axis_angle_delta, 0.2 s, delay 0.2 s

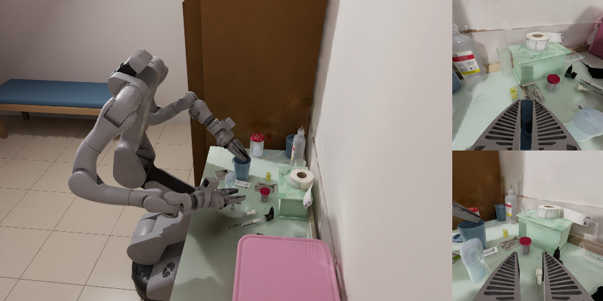R 433 -187 124, 72 61 -33, 65 -76 4, 46. L 443 80 135, 74 -32 -60, -39 -92 2, 20. Camera 490 -1305 1122, -8 82 -56, 99 10 0

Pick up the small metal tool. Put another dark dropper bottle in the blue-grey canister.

right position: -0.5 -1.7 -0.9; rotation: 0.38 0.07 -0.92 2.8; gripper: 4.7
left position: 0.7 -3.1 3.8; rotation: -0.16 -0.79 -0.59 4.8; gripper: 2.7
